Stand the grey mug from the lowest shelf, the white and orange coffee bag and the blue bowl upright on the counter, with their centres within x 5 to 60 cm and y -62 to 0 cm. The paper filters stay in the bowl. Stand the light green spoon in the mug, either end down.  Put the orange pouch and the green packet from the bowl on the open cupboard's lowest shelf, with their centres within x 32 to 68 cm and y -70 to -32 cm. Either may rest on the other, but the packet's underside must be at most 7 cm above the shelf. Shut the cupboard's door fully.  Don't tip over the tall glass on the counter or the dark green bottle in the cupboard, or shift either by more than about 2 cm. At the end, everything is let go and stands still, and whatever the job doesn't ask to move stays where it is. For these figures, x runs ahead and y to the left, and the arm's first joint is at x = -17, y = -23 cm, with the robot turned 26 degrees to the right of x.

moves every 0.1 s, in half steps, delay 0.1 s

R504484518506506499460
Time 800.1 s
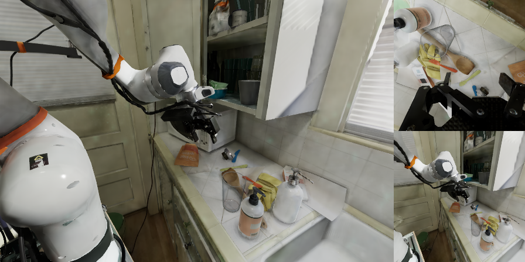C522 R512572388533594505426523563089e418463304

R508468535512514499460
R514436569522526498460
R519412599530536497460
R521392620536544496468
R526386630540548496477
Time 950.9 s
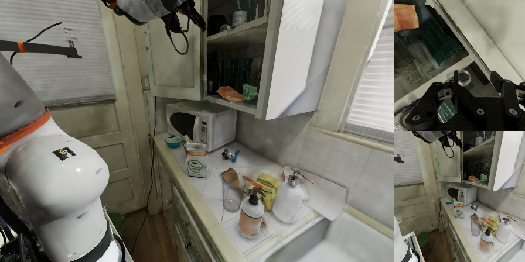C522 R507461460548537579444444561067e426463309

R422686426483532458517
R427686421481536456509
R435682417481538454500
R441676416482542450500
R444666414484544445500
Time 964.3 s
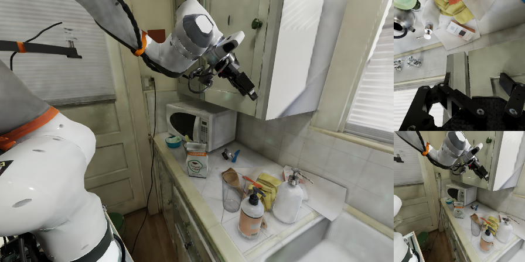C522 R553529391566575505493500600089e418463316

R532494515
R530494515
R528496513
R500500500
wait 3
R479500494
R460500488
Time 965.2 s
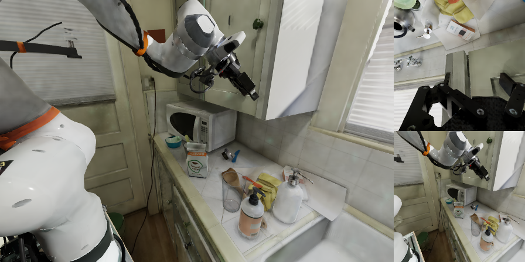C522 R553529392566575505492500600089e418463316

R427498476
R398498467
R379498463
R370498456
R387498458
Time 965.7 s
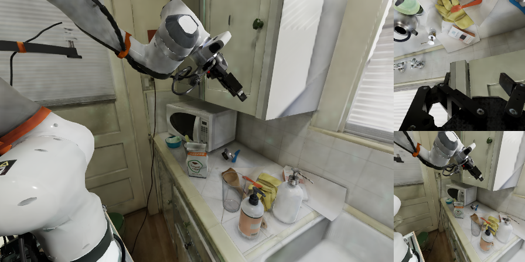C522 R543529390567574505493500600089e409465312

R407498462
R441500474
R468502483
R485504494501498506500
R494504499501498508500
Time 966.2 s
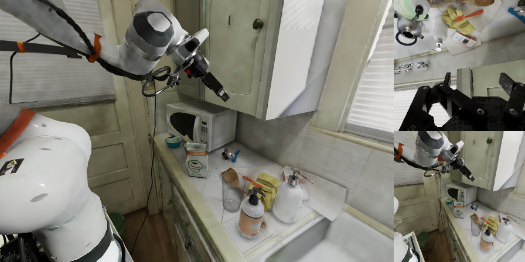C522 R528528384568573504494500600089e394473303

R496504502501498508500
R494504505501496508500
R497502506501496506500
R499500506
R500500504
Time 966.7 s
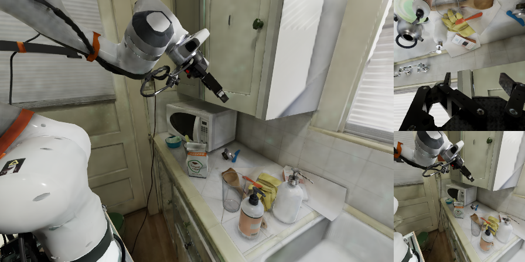C522 R527529383566575505493499600089e394473302

R502500504
R502498504
R502498504
R502496504
R502498502
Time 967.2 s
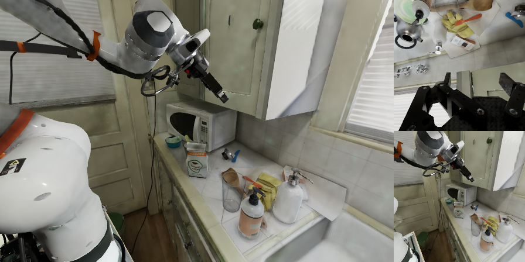C522 R527529384566575506492499600089e395472302

hold
hold
hold
hold
hold
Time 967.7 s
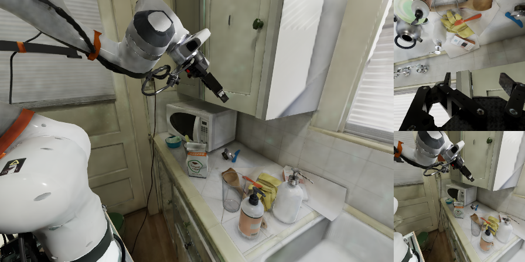C522 R527529384565575506492499600089e395472302

hold
hold
hold
hold
hold
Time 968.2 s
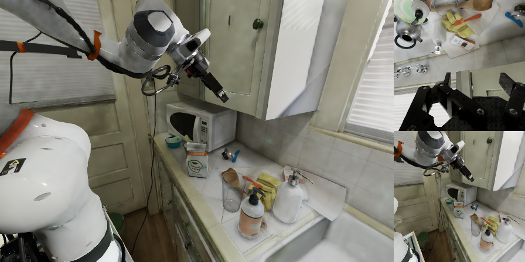C522 R527529384565575506492499600089e395472302

hold
hold
hold
hold
hold
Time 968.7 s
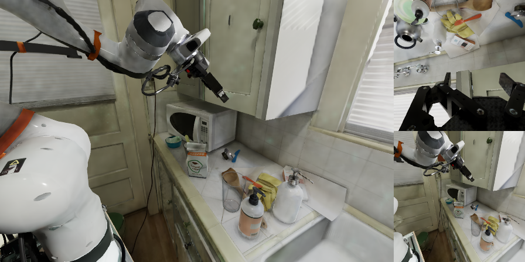C522 R527529384565575506492499600089e395472302

done
